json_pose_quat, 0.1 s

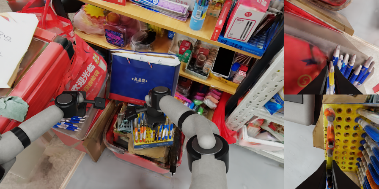R 460 -142 52, -34 -1 -94, 93 16 -34, 8. L 521 160 54, 5 5 -100, -100 -3 -5, 10. Camera 101 -82 970, 49 -1 -87, 1 -100 2
{"right": {"position": [0.460, -0.142, 0.052], "rotation": [0.128, -0.638, -0.751, 0.115], "gripper": 0.008}, "left": {"position": [0.521, 0.160, 0.054], "rotation": [0.034, -0.717, 0.696, 0.001], "gripper": 0.010}}

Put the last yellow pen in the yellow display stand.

{"right": {"gripper": 0.002}, "left": {"position": [0.522, 0.161, 0.051], "rotation": [0.036, -0.717, 0.696, 0.001], "gripper": 0.009}}
